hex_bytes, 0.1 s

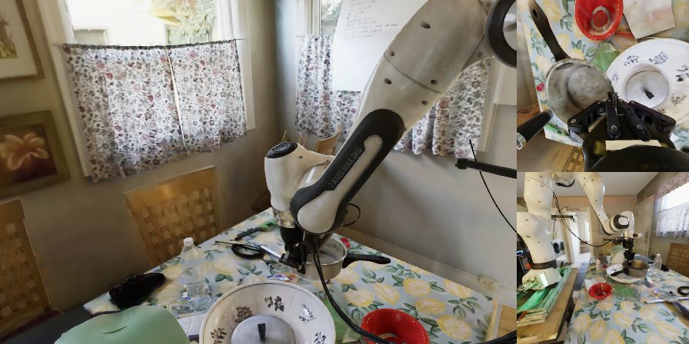R 79 528 672, 13 98 15, -63 20 -75, 8. Camera 707, -2 36 93, 100 6 0

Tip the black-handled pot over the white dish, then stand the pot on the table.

7E588C7D4800800800FFE
